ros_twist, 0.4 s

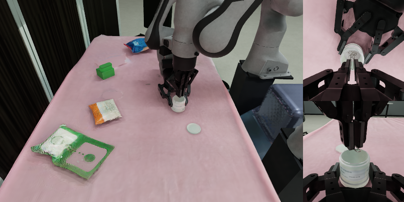R 414 69 26, -18 94 -29, 98 19 -1, 47. L 410 80 84, 0 -1 -100, -80 -60 0, 7. Camera 481 653 507, 5 -77 -64, -100 -6 0

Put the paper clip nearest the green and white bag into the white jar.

right_twist: {linear: {x: 0.000, y: 0.000, z: 0.000}, angular: {x: 0.00, y: 0.00, z: 0.00}}
right_gripper: {position: 0.007}
left_twist: {linear: {x: 0.004, y: 0.000, z: -0.034}, angular: {x: 0.00, y: 0.00, z: 0.00}}
left_gripper: {position: 0.000}
